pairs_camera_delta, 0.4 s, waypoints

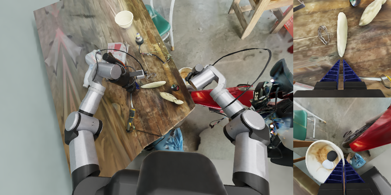R 306 -97 979, 17 -8 98, 74 67 -7, 5. L -51 -64 929, 51 21 83, 18 92 -34, 13. Camera 862, -11 -33 -94

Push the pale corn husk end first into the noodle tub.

R: position x=+0 y=+0 z=+0 grip=-4 | L: position x=+25 y=-2 z=+3 rotation rx=-0.1 ry=-0.7 rz=-0.4 grip=-1
